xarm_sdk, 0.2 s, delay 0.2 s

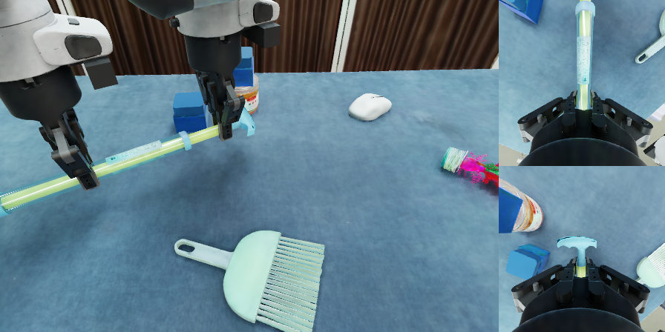R 515 58 69, -1 0 -100, -85 -52 1, 17. L 402 238 70, 1 0 -100, -85 -53 -1, 26. Camera 111 -12 348, 74 5 -67, 5 -100 -2
right.set_servo_cartesian([515.1, 58.1, 69.4, 179.7, 0.0, -58.4])
right.set_gripper_position(172)
left.set_servo_cartesian([402.1, 238.0, 69.9, -179.6, -0.3, -58.1])
left.set_gripper_position(259)

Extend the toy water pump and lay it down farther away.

right.set_servo_cartesian([524.7, 44.5, 69.2, 179.7, 0.1, -60.9])
right.set_gripper_position(4)
left.set_servo_cartesian([411.9, 242.9, 66.8, -180.3, -0.2, -60.7])
left.set_gripper_position(0)
